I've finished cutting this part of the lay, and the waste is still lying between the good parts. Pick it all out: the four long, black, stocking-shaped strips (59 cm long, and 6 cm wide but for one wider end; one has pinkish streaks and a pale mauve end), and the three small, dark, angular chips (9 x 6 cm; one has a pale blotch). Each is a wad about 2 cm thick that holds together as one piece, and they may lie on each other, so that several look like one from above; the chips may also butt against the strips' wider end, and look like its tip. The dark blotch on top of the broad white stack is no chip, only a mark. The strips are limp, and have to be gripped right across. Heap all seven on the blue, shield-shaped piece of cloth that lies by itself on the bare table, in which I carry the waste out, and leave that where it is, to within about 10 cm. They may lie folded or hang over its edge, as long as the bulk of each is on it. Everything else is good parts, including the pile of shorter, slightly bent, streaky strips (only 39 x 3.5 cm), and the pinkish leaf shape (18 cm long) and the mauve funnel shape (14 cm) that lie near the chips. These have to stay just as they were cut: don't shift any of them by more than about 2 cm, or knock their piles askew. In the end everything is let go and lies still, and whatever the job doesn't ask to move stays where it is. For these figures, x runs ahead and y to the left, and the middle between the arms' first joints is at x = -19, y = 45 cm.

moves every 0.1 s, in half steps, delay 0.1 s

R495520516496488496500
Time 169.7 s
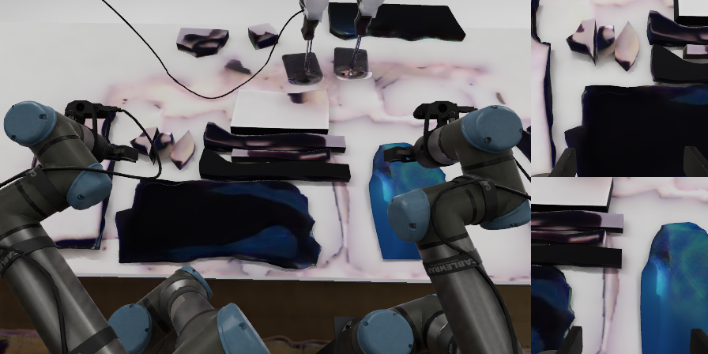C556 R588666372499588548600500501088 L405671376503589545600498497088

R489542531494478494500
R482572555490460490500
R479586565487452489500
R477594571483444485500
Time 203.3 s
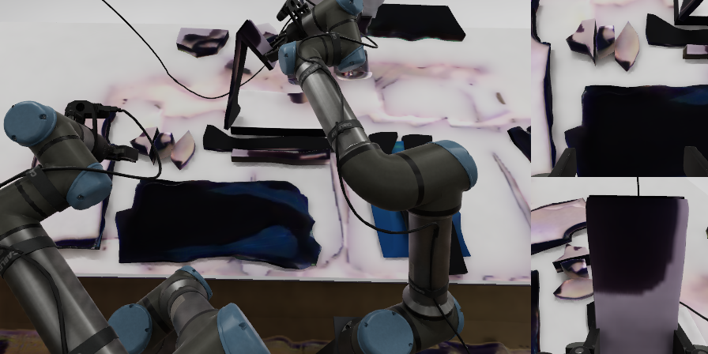C556 R503664474432567530539499592058 L405671376503589545600498497088

R663490483502540500490
R665494482502540500490
R663494485500540500490
R665494484500540500490
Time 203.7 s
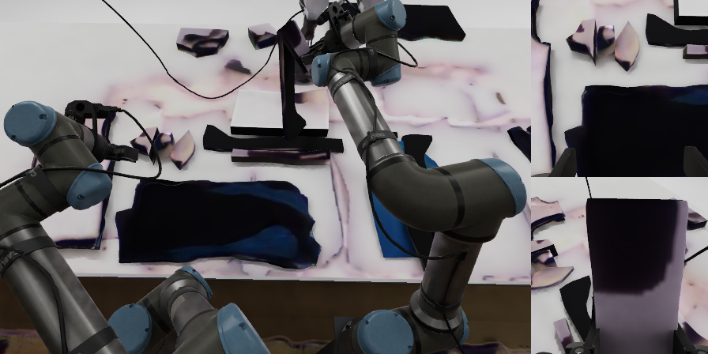C556 R533664472442567546561498579058 L405671376503589545600498497088

R666492486500540500490
R666492488502538500490
R666492490502538500490
R666492492500536500490
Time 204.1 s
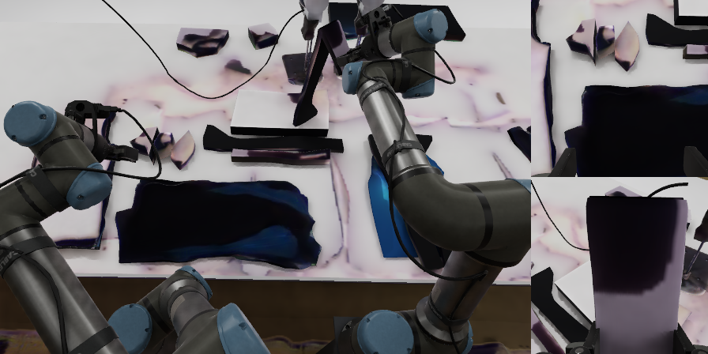C556 R563664470456567559579498562058 L405671376503589545600498497088

R666492496500536500490
R664492499500534500490
R666490502502534500490
R666492504502532500490
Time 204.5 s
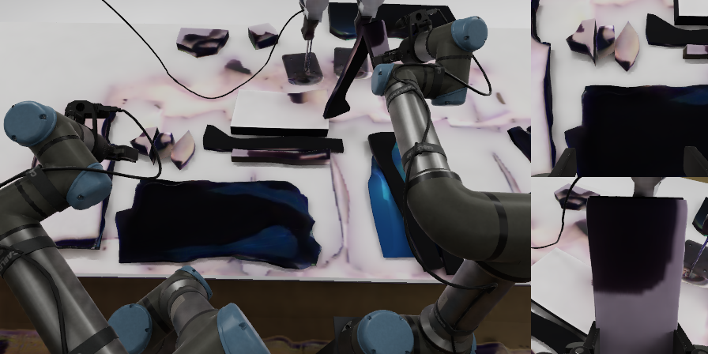C556 R594663469470567568591498542058 L405671376503589545600498497088

R665494511502532500490
R665494511500532500490
R665494513500532500490
R667494512500530500490
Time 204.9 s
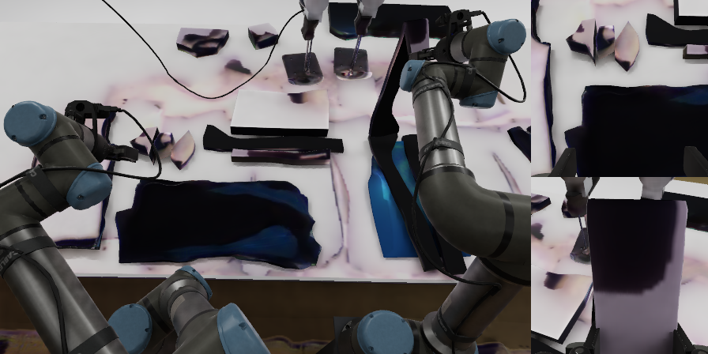C556 R624662470484567573597498523058 L405671376503589545600498497088

R664498505500530500490
R664502499498530500490
R630528450494524500490
R596548410490518500490
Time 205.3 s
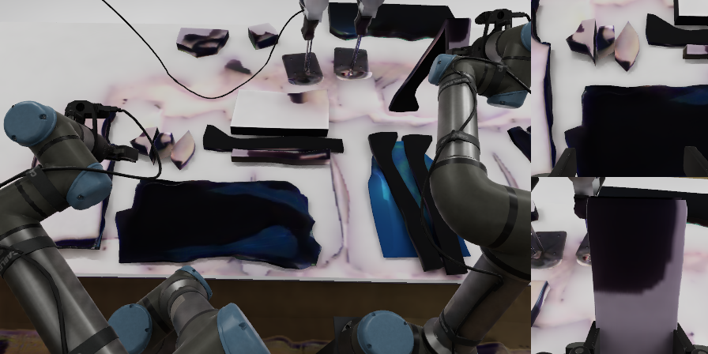C556 R653663471498568574600498505058 L405671376503589545600498497088

R542568368486510501490
R516564359486504501490
R495568352486500501490
R495568354486500501490
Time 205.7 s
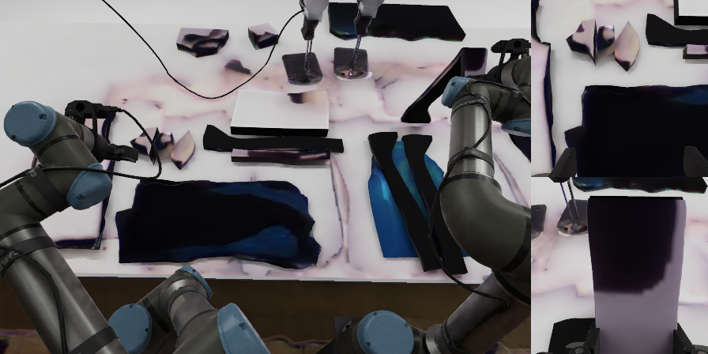C556 R662676448502574567600498499058 L405671376503589545600498497088

R495570354482500499490
R497572354478500499490
R497572354474500501490
R495574354472500501490
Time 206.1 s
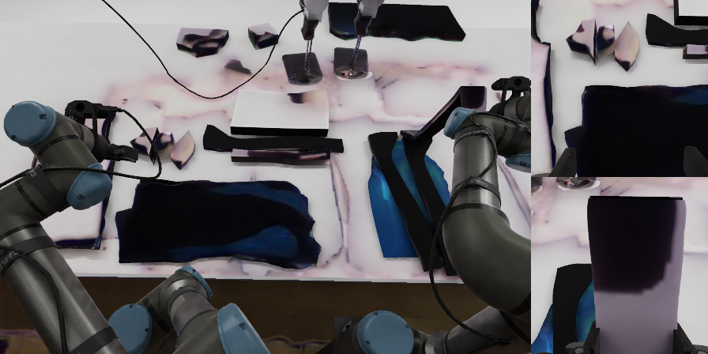C556 R661690421502582557600498499058 L405671376503589545600498497088

R495576356470500501490
R495580356468500499490
R496586362468500499490
R496590364468500499490
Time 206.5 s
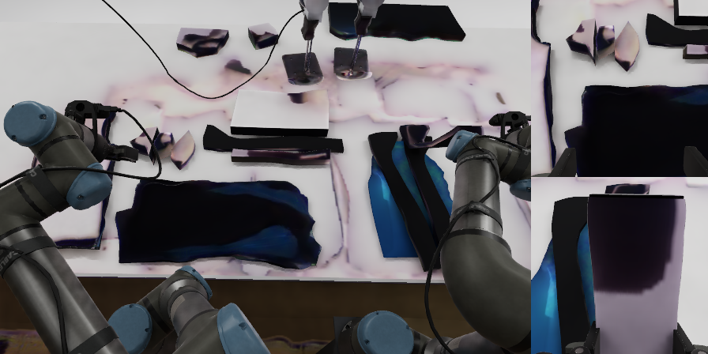C556 R660705395501592540600499499058 L405671376503589545600498497088

R496594366470500501490
R498594366470500501490
R496602372472500501490
R496606378472500501490
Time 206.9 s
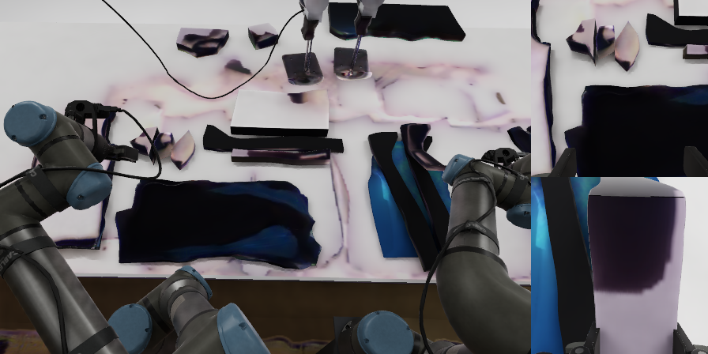C556 R659723370500598521600500500058 L405671376503589545600498497088

R497616386474500501490
R497620394476500501490
R498624410482500499490
R498622422484500499490
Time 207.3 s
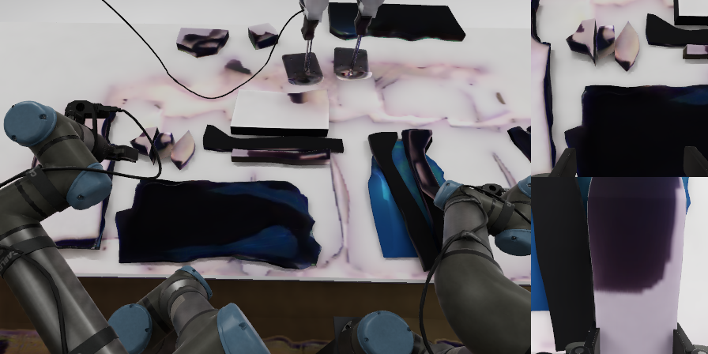C556 R658744350500600505600500500058 L405671376503589545600498497088

R500600450492500500490
R501578470
R502540490500500500515
R500518494498500500515
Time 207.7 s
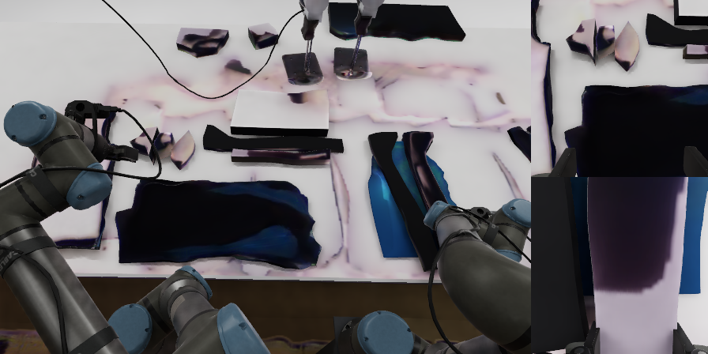C556 R658761341500600501600500500058 L405671376503589545600498497088

R500500500498500500515
R500500500500500500507
hold
hold
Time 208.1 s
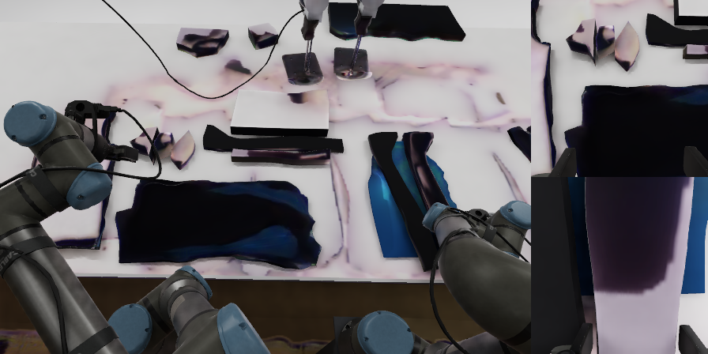C556 R658763341500600500600500500073 L405671376503589545600498497088

hold
hold
R500474502
R500448502
R496406506
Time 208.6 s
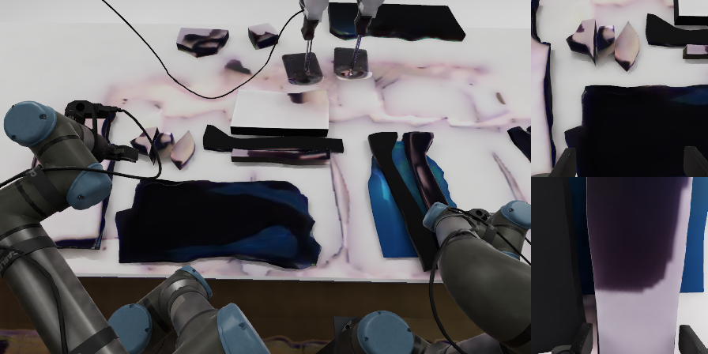C556 R658760341500600500600500500073 L405671376503589545600498497088

R493384512500498500500
R466390550500484500500
R444414583500472500500
R421458614500460500500
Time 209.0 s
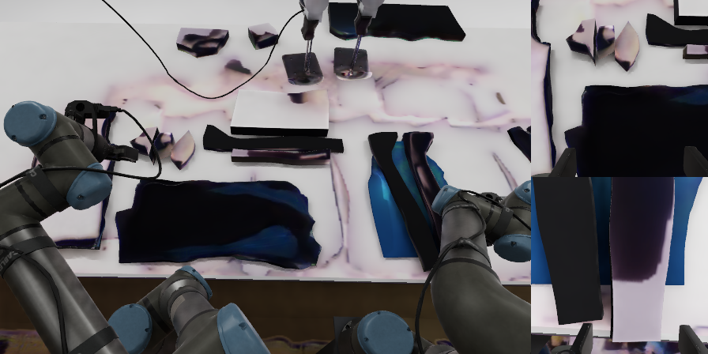C556 R654741346500600500600500505073 L405671376503589545600498497088

R417484622500458500500
R414504626500456500500
R414504626500456500500
R414504626500454500500
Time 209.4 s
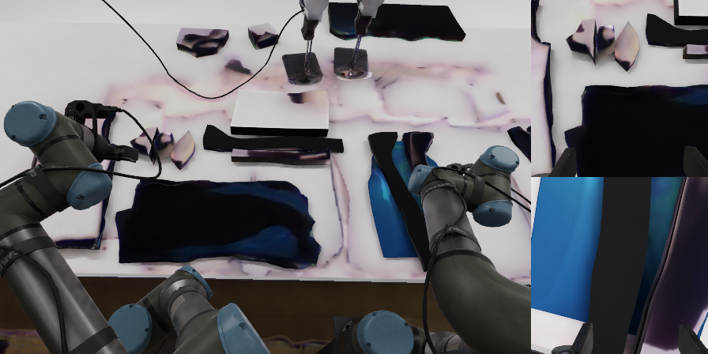C556 R639738368500600500595500531073 L405671376503589545600498497088

R414504626500454500500
R414504626500454500500
R414504626500454500500
R414504626500452500500
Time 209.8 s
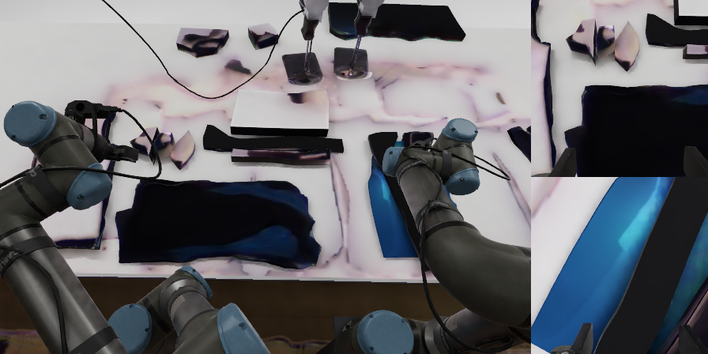C556 R623738391500600500582500558073 L405671376503589545600498497088

R414504626500452500500
R414504626500452500500
R414504626500454500500
R414506624500454500500
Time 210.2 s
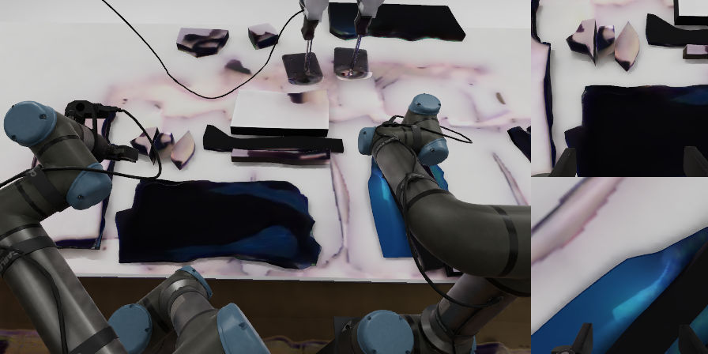C556 R608739414500600500561500579073 L405671376503589545600498497088

R412506626500454500500
R412506624500454500500
R414504626500456500500
R414508624498456500500
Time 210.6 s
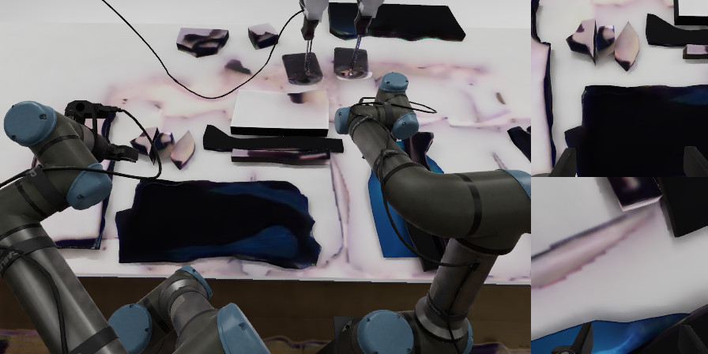C556 R592739438500600500535500594073 L405671376503589545600498497088

R414510624498458498500
R423538610500466498500
R434562595500476500500
R457574562500488500500
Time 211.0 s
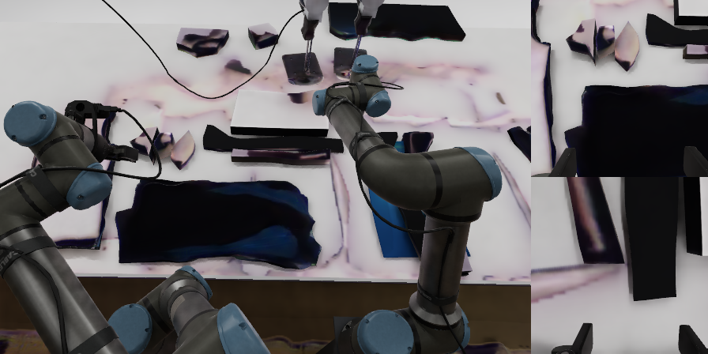C556 R577743459500600500512500599073 L405671376503589545600498497088

R470564541
R489538515
R494518506
hold
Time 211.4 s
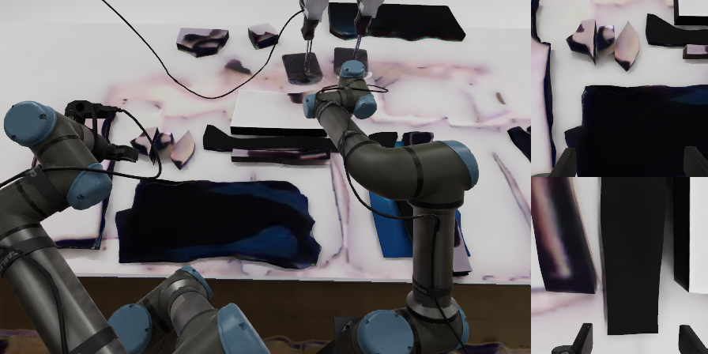C556 R572752466500600500508500600073 L405671376503589545600498497088

hold
R500524500
R500546500
R500568500
R500574498
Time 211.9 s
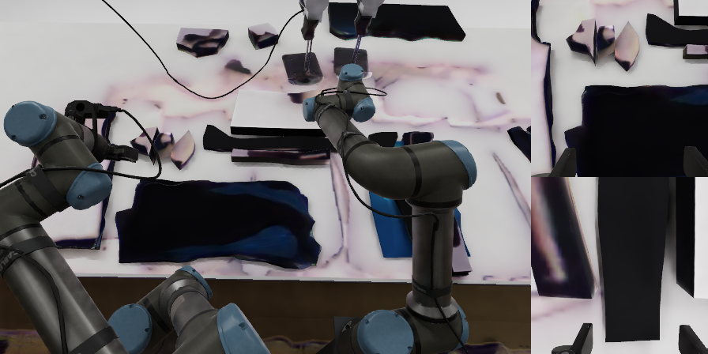C556 R572757466500600500508500600073 L405671376503589545600498497088

R500564498
R500550498
R500534500
R500528500
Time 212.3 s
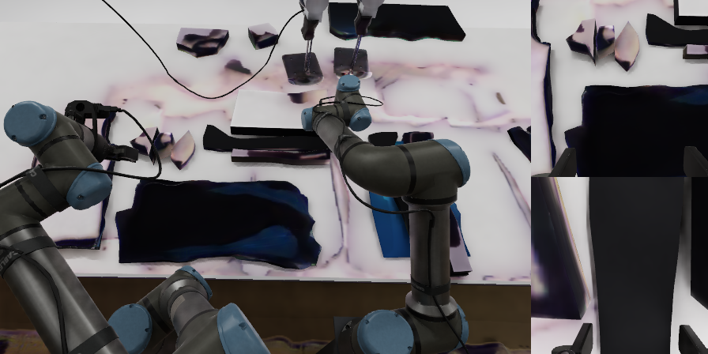C556 R572767466500600500508500600073 L405671376503589545600498497088

R500520500
R500514498
R500510498500500500461
R500506498500500500461
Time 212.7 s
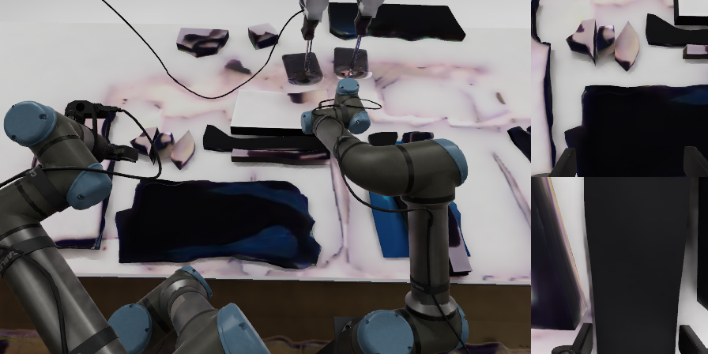C556 R572770466500600500508500600072 L405671376503589545600498497088

R500504500500500500464
R500504498498500500474
R500504498498500500475
R500504498498500500476
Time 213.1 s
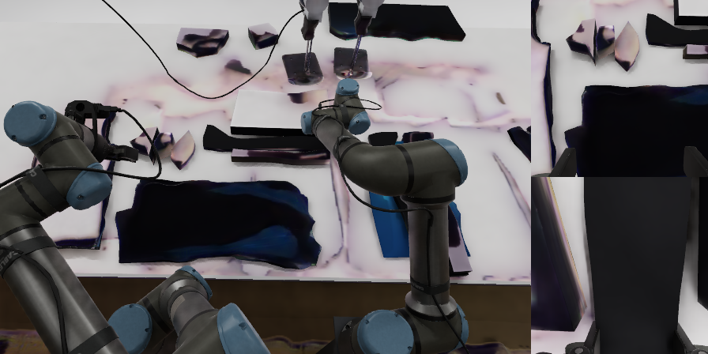C556 R572771466500600500508500600059 L405671376503589545600498497088

R500504498500500500476
hold
hold
hold
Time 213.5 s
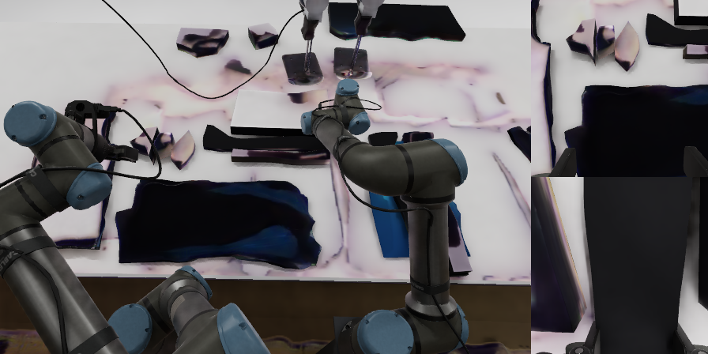C556 R572771466500600500508500600058 L405671376503589545600498497088

hold
R494476498
R490450500
R464408506500500508490
R444384509503500514490
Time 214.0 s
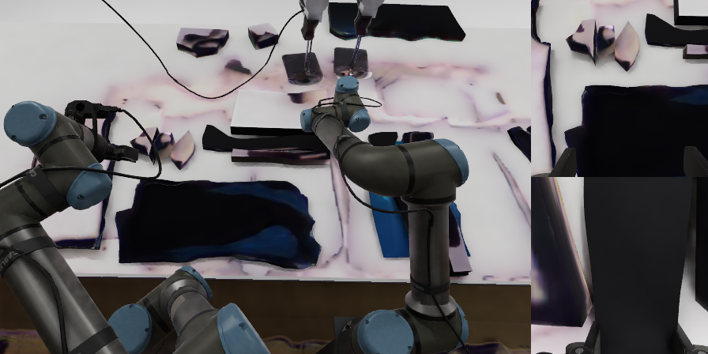C556 R571766466500600500508500600058 L405671376503589545600498497088

R420368510503500520490
R412366510503500520490
R398370513503500524490
R392376513503500526490
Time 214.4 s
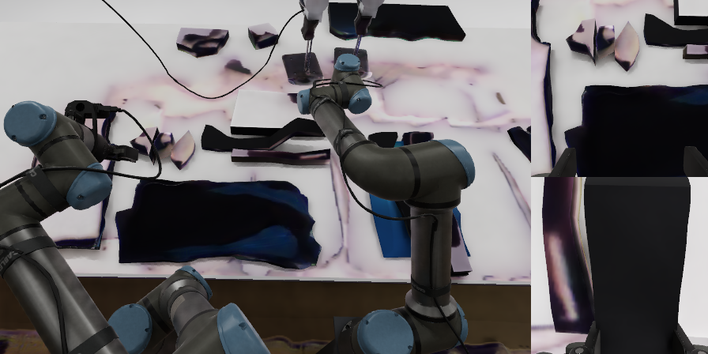C556 R557744468488599501508500600058 L405671376503589545600498497088

R384384513503500530490
R380388513503500532490
R374394512503500532490
R372396512503500532490
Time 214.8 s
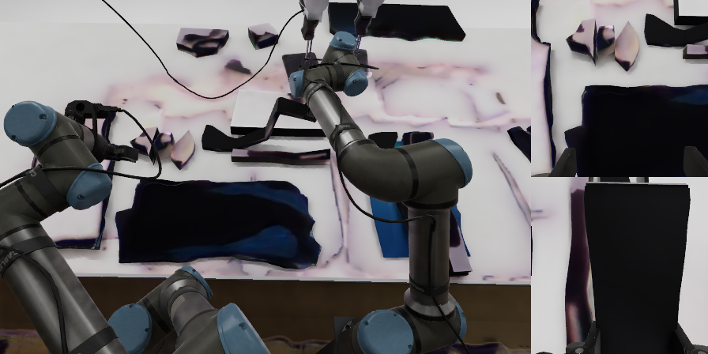C556 R535723470470595503508500600058 L405671376503589545600498497088

R369404514503500532490
R369410514504500534490
R365414514504500534490
R363416514504500534490
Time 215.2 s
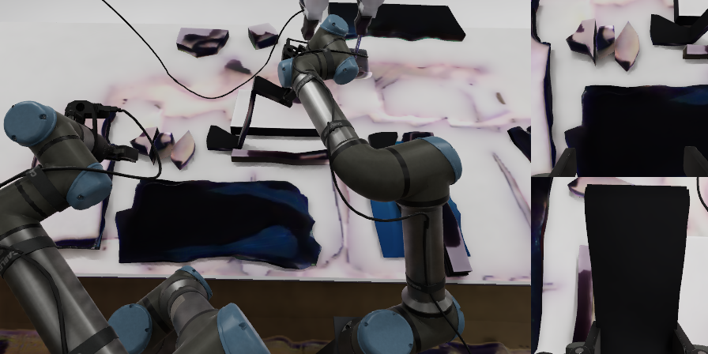C556 R512706473451587505508499600058 L405671376503589545600498497088

R361418516503500532490
R363418514503500532490
R367410514503500528490
R370406514503500526490
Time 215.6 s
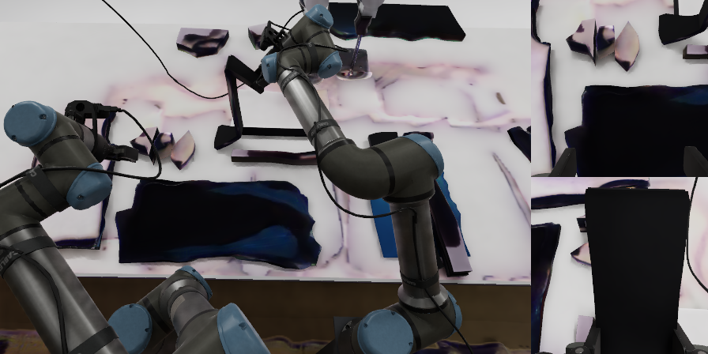C556 R486690475434575507508499600058 L405671376503589545600498497088

R396386511503500518490
R418372508501502512490
R512394499500516504490
R586436492500532502490
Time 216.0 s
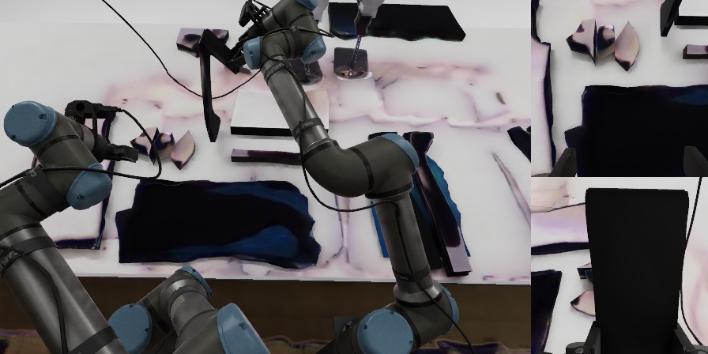C556 R469669477426567509510498599058 L405671376503589545600498497088

R651478483500542500490
R655478483502544500490
R659492485500542500490
R661492485500544500490
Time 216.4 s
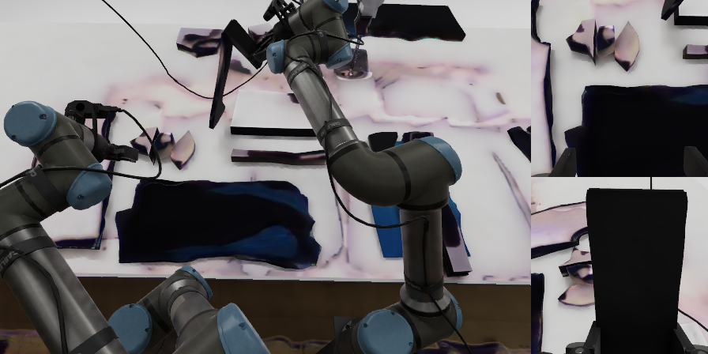C556 R493665475431567526534498594058 L405671376503589545600498497088

R661492485502544500490
R661492483502544500490
R659494485500542500490
R662494487500542502490
